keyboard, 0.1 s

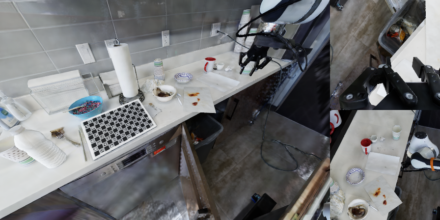R 418 283 610, -12 99 0, -94 -12 31, 45. Camera 451, -3 65 76, 100 5 0

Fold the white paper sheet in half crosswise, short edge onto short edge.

> d2 f8 w11 e3 l1 x7
